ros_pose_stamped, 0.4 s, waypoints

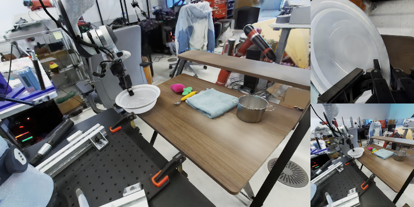R 437 338 47, 0 -58 -82, 0 82 -58, 12. Camera 182 -333 427, 42 72 -55, 81 -57 -14
pose: {position: {x: 0.4374, y: 0.3383, z: 0.0466}, orientation: {x: -0.002, y: -0.953, z: 0.303, w: 0.001}}
gripper: {position: 0.0118}

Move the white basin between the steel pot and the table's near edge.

pose: {position: {x: 0.4405, y: 0.3210, z: 0.0992}, orientation: {x: -0.002, y: -0.953, z: 0.302, w: 0.001}}
gripper: {position: 0.0000}
